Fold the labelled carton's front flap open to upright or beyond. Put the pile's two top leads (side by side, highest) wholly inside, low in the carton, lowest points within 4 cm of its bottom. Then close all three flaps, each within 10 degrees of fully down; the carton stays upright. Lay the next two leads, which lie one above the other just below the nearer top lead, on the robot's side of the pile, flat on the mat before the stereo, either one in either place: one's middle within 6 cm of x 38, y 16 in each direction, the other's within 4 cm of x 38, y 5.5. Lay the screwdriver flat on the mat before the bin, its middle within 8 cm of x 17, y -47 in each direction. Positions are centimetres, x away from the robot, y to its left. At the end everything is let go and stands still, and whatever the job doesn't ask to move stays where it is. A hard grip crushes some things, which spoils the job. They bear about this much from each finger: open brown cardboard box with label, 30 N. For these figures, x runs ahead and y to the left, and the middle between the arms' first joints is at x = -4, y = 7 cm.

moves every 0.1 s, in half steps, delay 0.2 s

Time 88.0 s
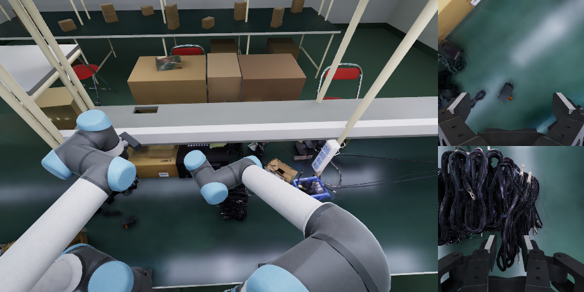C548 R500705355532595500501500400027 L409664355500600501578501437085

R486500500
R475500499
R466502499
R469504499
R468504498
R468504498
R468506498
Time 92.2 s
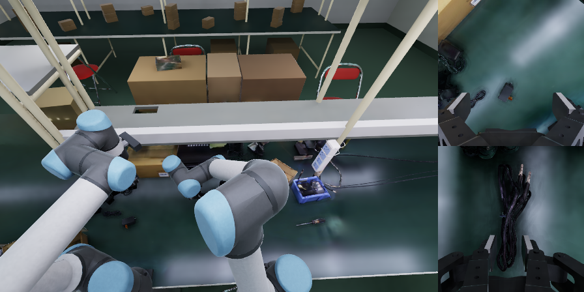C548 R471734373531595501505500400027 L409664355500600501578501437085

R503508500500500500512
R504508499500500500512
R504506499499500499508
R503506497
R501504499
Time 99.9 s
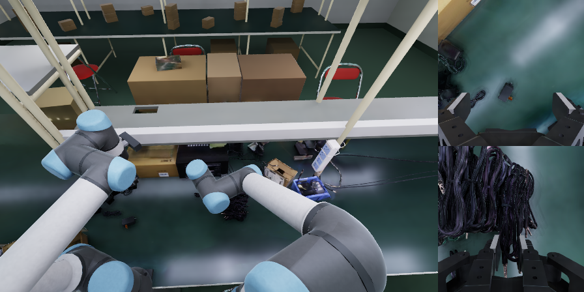C548 R500713351531595500502500400018 L409664355500600501578501437085

hold
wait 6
R487500501500498500490
R476500501500496500490
R466502499500494500490
R468502498500494500490
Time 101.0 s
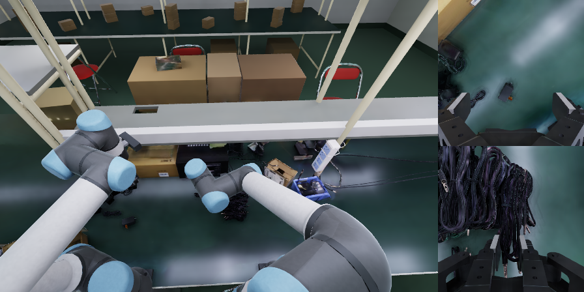C548 R499711351531595501502500400018 L409664355500600501578501437085

R479504498
R480504499499496499490
R476504498499494499490
R468504498499492499490
R469504499500494500490
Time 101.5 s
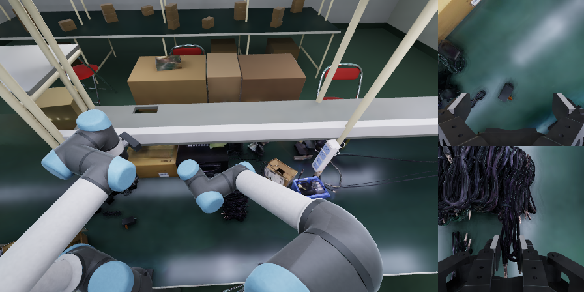C548 R492711350531595502506500400018 L409664355500600501578501437085

R480504499
R479504501500496500490
R476504501500494500490
R467504501499492499490
R469504499499494499490
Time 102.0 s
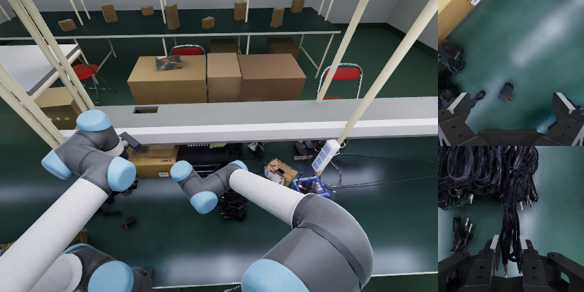C548 R486711350530595504510500401018 L409664355500600501578501437085

R479504501
R480506502500496500490
R476508504500492500490
R469508505500490500490
R469508505500492500490
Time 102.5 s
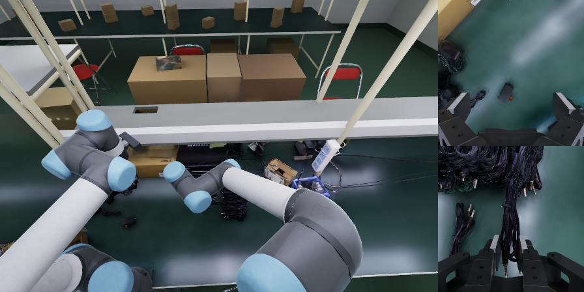C548 R480711350530595505515500401018 L409664355500600501578501437085

R471510508500492500490
R473514512500490500490
R473516515499488499490
R476514512499490499490
R478514515501490499490
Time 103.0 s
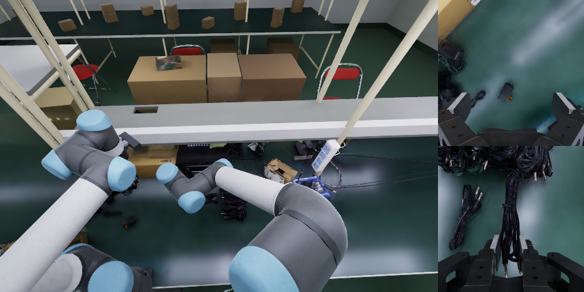C548 R474713351530595507521500402018 L409664355500600501578501437085

R481516518501490499490
R480520522500488500490
R481518518499490499490
R484518518500490500490
R487518521500490500490
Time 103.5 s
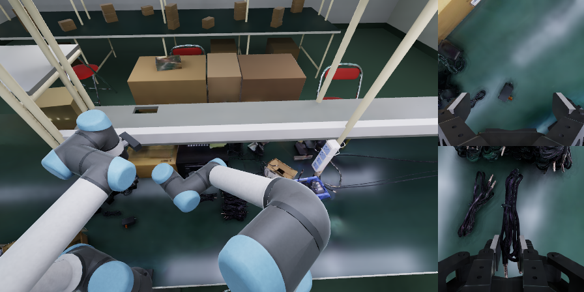C548 R469716355529595509530500405018 L409664355500600501578501437085

R485522525500488500490
R488518519499492499490
R488518519501492499490
R490520521500490500490
R488524525500488500490
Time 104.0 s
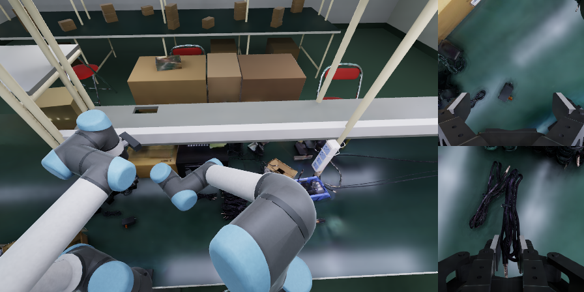C548 R465719359529595511537500407018 L409664355500600501578501437085

R491520520499490499490
R490518521501492499490
R489520524500490500490
R487522527500488500490
R491518520499490499490
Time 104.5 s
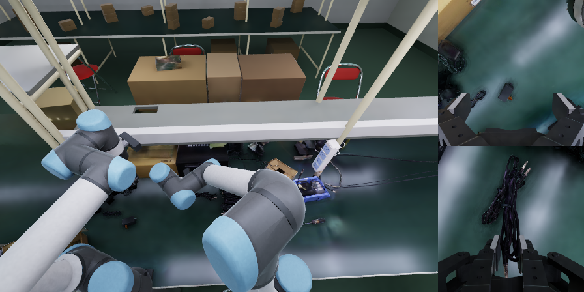C548 R462723364528595514544500410018 L409664355500600501578501437085

R491518520500492497490
R490520521500492500490
R487524527500490500490
R490518521500490500490
R491518520499490499490
